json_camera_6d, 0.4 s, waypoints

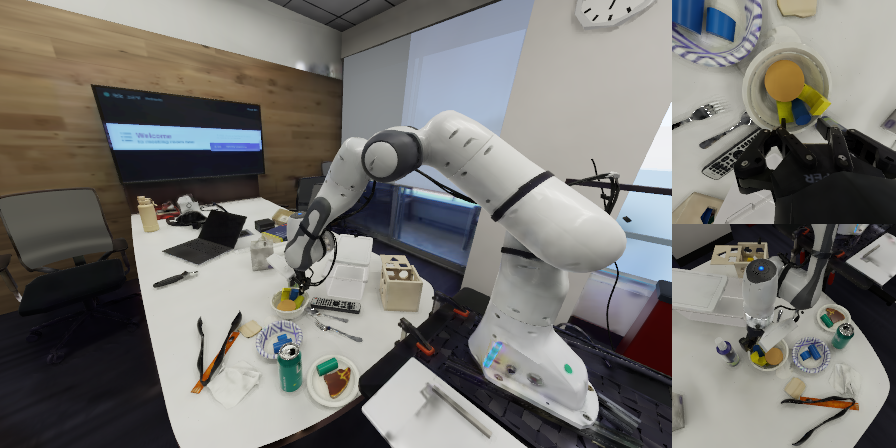R -162 267 942, -12 87 47, -69 -41 59, 60. Camera 650, 2 -94 -34
{"arm": {"position": [-0.162, 0.267, 0.942], "rotation": [-0.710, 0.261, -0.654, -0.695, -0.412, 0.589], "gripper": 0.060}}

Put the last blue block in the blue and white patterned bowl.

{"arm": {"position": [-0.168, 0.279, 0.951], "rotation": [-0.715, 0.260, -0.649, -0.690, -0.412, 0.595], "gripper": 0.061}}
